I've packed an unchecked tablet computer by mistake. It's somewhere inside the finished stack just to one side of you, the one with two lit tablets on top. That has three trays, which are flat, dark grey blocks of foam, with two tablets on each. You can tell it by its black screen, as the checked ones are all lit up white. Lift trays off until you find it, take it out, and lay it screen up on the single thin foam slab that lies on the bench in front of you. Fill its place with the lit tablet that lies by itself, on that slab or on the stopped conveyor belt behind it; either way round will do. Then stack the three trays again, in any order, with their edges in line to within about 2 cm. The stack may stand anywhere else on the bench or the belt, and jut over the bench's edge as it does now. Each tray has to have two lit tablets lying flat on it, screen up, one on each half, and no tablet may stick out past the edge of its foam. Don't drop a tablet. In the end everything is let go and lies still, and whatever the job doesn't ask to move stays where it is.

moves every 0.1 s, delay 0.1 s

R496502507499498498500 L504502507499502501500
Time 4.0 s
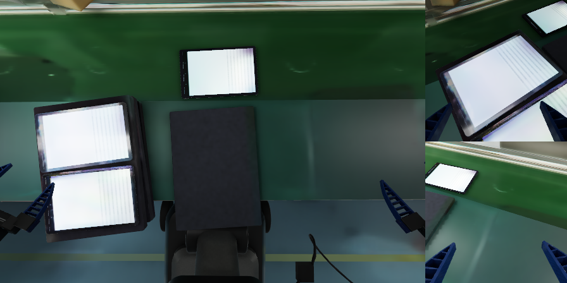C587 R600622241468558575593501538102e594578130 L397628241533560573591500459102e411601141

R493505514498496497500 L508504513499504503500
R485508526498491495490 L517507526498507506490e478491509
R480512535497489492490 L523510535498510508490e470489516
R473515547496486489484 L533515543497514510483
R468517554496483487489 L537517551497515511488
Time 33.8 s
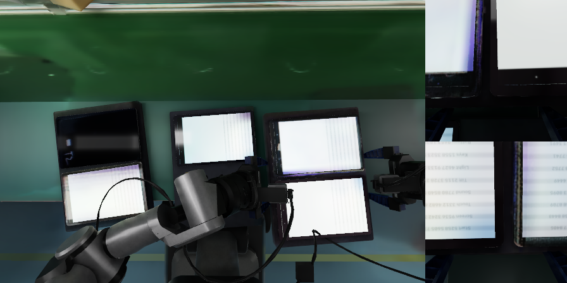C587 R612667234471596498494500600099e622555186 L542667230567574503505499400099e436620198

R499514499500501503500 L531498499501501493500e510497512
R491513500500500504500 L521499500501500494500e502496514
R487510501500500504500e498517498 L515497500501500495500
R487506501499500503500 L508496501501500496500
R488504500499501503500 L505497501500500497500
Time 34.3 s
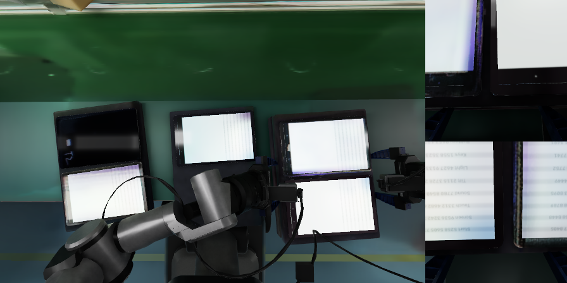C587 R616672233473596499494500600099e621560185 L547672229568573503505500400099e439619201

R492503499500500502500 L502499500500500498500e495496510
R496503499 L500502500500500500500e494495512
R499502500500500501500 L498503501
R502502501 L496503501
R503499501 L494500501
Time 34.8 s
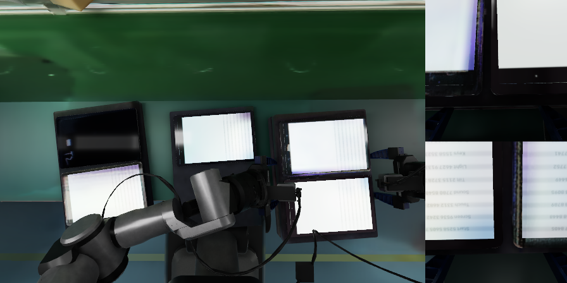C587 R617673233472596499494500600100e621561185 L546673230569573503505500400099e437618204

R505497501 L493498500
R503497501 L496497499e494497506
R502498501 L498499500e496497506
hold
hold
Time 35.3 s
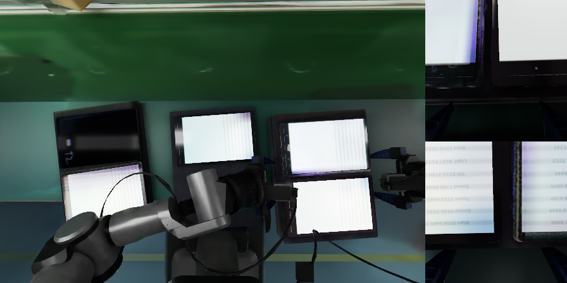C587 R618673233472596499495500600100e621561185 L545673230568573503505500400099e435617205

hold
R500491501 L500491500
R499483500 L500483500
R494475500 L494474501500499501500
R488471500 L487470502
R474477501500499502500 L474476504501500502500
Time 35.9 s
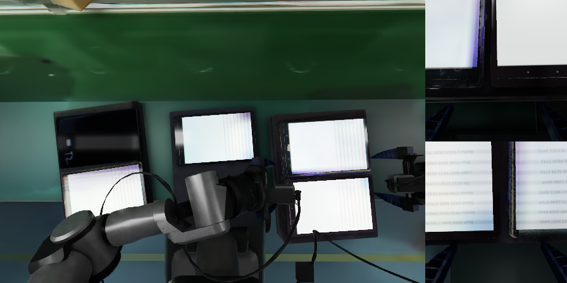C587 R615663234472596499495500600100e622555185 L542663229568574503505499400099e431616206

R463487501500499503500 L462486503501500503500
R447495501499499505500 L446495504500499504500
R437499502499498506500 L436499502499498505500
R429500504500497507500 L429502504500498506500
R427500504500498508500 L429500502500499506500
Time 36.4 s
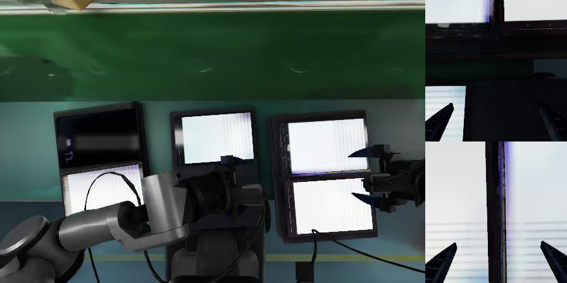C587 R589660235464593497494501600100e622553186 L515660231562578504506500400099e411608204

R425499504500498508500e497531504 L428500503500499506500
R425500504500498507500e494537506 L429499503500499505500e454469474
R424499505501498508500 L428501504499498506500e458466471
R424499504501497508500 L427501503499497506500
R425500503500497508500 L427501504500498506500
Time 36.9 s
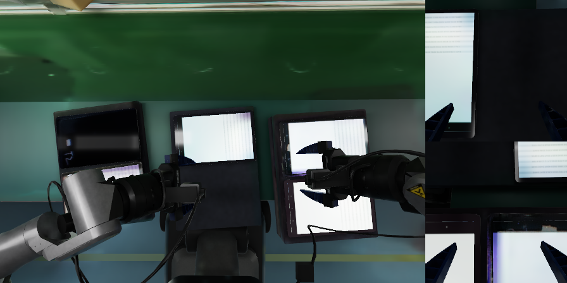C587 R553661238454589497493500600100e617569191 L478660233554584504508500400099e388591194

R425500503500498508500 L427503502499498506500
R425502503499498508500 L425505503499498507500
R425502502499497508500e465547520 L424506503499498507500e484458480
R426503503500498507500e460546519 L425505503499498507500e489464482
R425502503499499507500 L426505502499497506500
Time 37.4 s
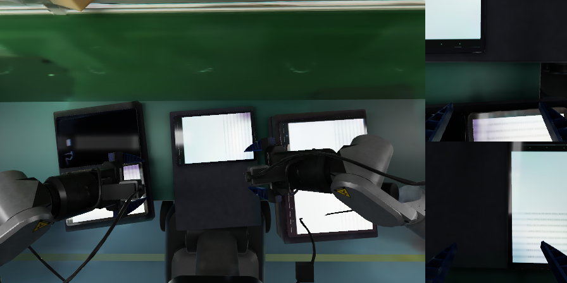C587 R516662240443582495490499600100e603590202 L441661234545589504508500400099e376568186

R426503502499498507500 L426505502499497506500
R427503503499498507500 L425505502499497507500
R427503502499498507500 L426505503499498507500
R427503503499499507500e446524512 L427505502499498506500e500499492
R429503502499499507500e444520509 L429504502499498506500e500506493
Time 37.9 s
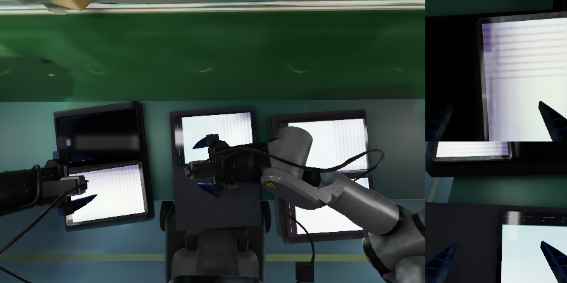C587 R479664243434575492488500599100e580604211 L404663236535593504510500400099e374558182

R430503501499499507500 L432504502499497506500
R441503502499499505500 L443503502500497505500
R451502501499499504500 L453502503500498503500
R466502502500499503500 L468502502
R477501500 L479501503500499502500
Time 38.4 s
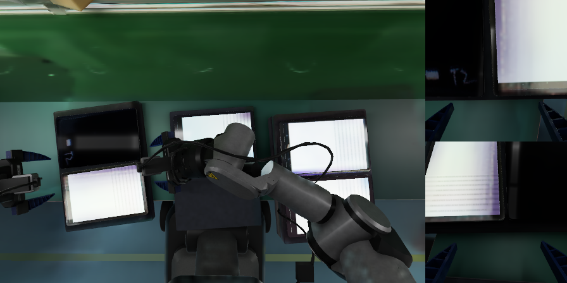C587 R452666244428568490487500599100e559608215 L376665236528596503512500401099e374561181

R489501500 L491501501
R495499499e500496506 L496501500
Re503497505
hold
hold
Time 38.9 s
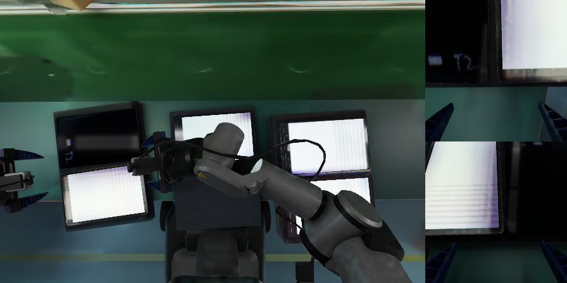C587 R449666244428568490487500599100e556608217 L374665237527596504513500401099e375563182

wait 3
R499506499 L500506499
R498511498500501501500 L500512499
R497520495 L500521498
R496528493e494502498 L500527499500501499500
R497530495e492500500 L501529500
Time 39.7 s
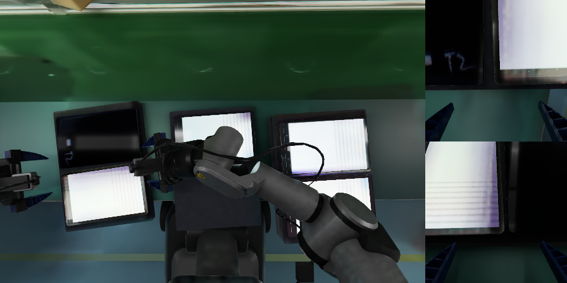C587 R448673243426567491488500599100e554609215 L374673236527596503512500401099e376569183

R500530499 L502528501
R499524500 L502523501
R499520499 L502518502
R496511498 L504509503
R493504498e494495507 L508502502
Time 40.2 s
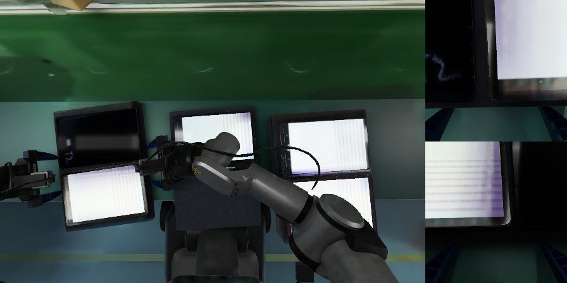C587 R447683242427568491487499599100e550609215 L374683236528596503512499401099e379578185

R489498498500501501500e496494509 L511500502
R490495498500500502500 L511500501500501498500
R486491497500500503500 L515500502500501496500
R482487496500500504500 L520500502500500495500
R481481496500500505500 L519496503501500495500
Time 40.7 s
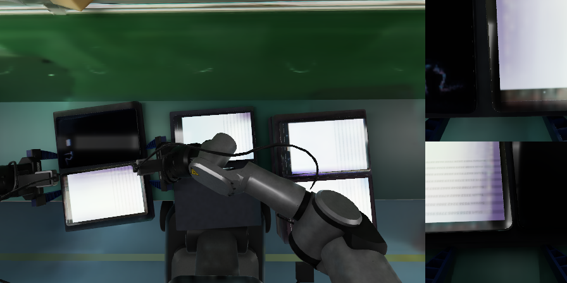C587 R445684242427568491488500599100e549607217 L376683236527596503511500401099e378578185

R481476497500500505500e501494509 L518492503501500495500
R482474497500499505500e503492511 L518489504501500495500
R483473499501499506500 L519487506501500495500
R483476498501500506500 L519489506501500495500
R483477498501500505500 L519491505501500495500
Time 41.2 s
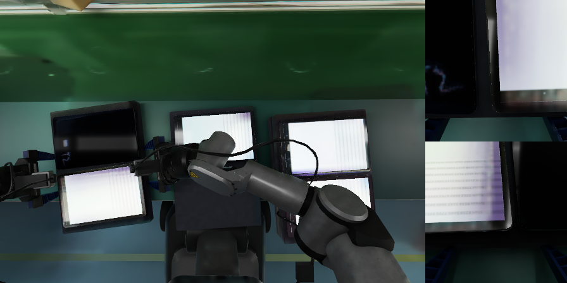C587 R445680242427568491488500599100e551605220 L376680236526596503512500401099e378575184

R484480498500500505500 L519494505501500495500
R484482498500500505500e498496505 L519496505501500494500
R484484498500500505500e497496505 L519497505501500494500
R483484498500500505500 L519497505501500495500
R483484498500500505500 L519497505501500495500
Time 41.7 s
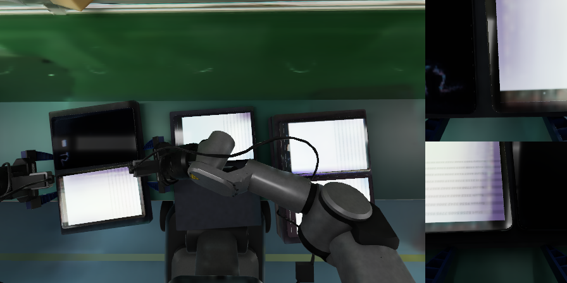C587 R445679242428568491488500599100e552604221 L376679236527596503512500401099e377574183

R483484498500500506500 L519497505501500495500
R483484498500500506500 L519497506501500495500
R483484498500500505500 L519497506501500495500e502506499
R483484498500501505500 L519497506501500495500
R489478498501500505500 L524491505501500494500
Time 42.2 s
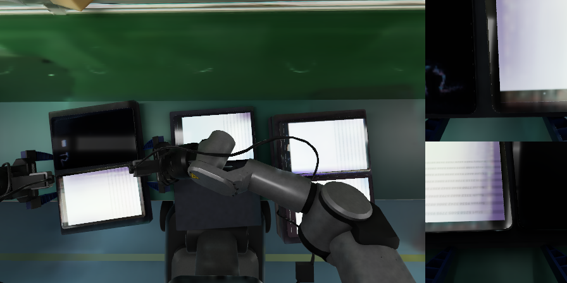C587 R445679242427568491488500599100e554604222 L376679236526596503512500401099e377574183

R495472497500500504500 L529484504501501494500
R509470496501500503500 L541480504501501493500
R519470496501500502500 L551481503501501492500
R530472495501500501500 L562482501501501491500
R536472494501500501500 L568481501501501491500
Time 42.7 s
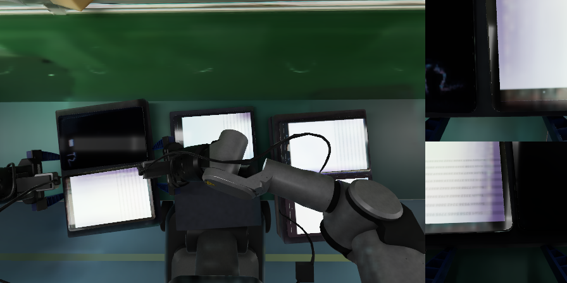C587 R459672241431572492488500599100e567601222 L390672235531595503512499401099e376569180

R540473495501500501500 L571481501502501492500
R540474495501500501500 L571482501502501492500
R540476494500500500500 L571483500502501491500e501506497
R540477494500500500500 L571484501502501491500e502512498
R542479495501501500500e538485481 L572483502502501491500
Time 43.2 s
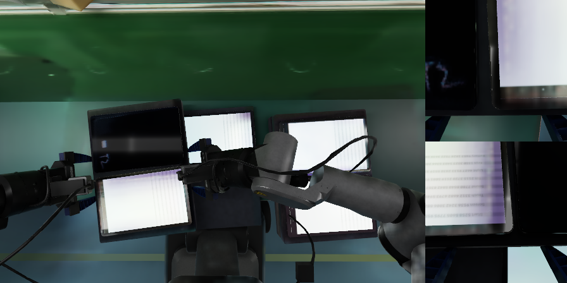C587 R484666239436577493489500599100e587594219 L415667234537593503511499401099e375566179

R542480496501501500500e537484478 L573482502502502490500
R542481495501501500500 L573482501502502490500
R542481496501500500500 L573482501502501490500
R542482496501500499500 L573481500502501490500
R542482496501501499500 L573480501503502490500e515538508
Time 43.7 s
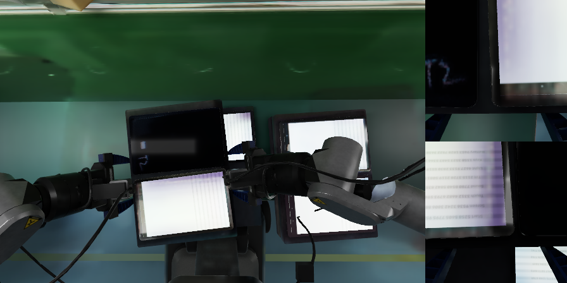C587 R513662237443582494490500599100e606581209 L444662233544590503510499401099e378575182

R542483496501501499500e525472475 L573480501503502490500e519541510
R542484497501501499500e521472474 L573479501503502490500
R543486496500501499500 L573480499502502490500
R543487496500501499500 L573480499502502489500
R544490496501502499500 L573481499502502489500
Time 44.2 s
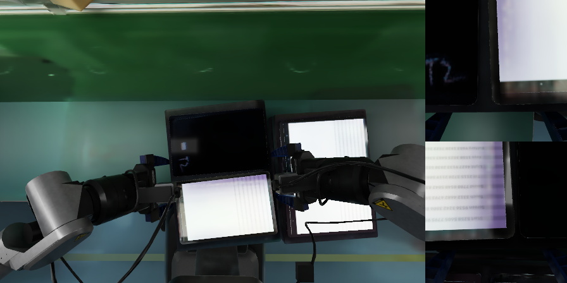C587 R545656235451587495491500600100e618563197 L475658232552586503509499400099e389595189

R545493497501502498500 L574482499502502489500
R545495496500502498500 L574483498502502489500
R544496497500502498500 L572485499502502490500
R544497497500502498500e502482487 L572485498502502490500
R545498496500502498500e501485489 L573485498502502489500
